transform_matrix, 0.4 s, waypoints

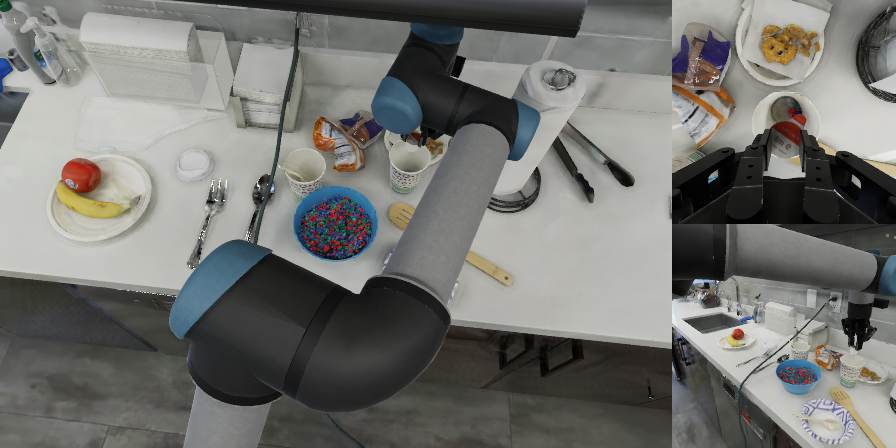R 737 -234 183, 6 -3 -100, -42 -91 0, 24. Camera 142 -74 950, 46 0 -89, 0 -100 0
matrix: 0.904 -0.423 0.064 0.737 -0.422 -0.906 -0.030 -0.234 0.071 0.000 -0.997 0.183; gripper: 0.024

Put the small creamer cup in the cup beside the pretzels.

matrix: 0.905 -0.421 0.063 0.737 -0.420 -0.907 -0.032 -0.233 0.071 0.002 -0.997 0.162; gripper: 0.000
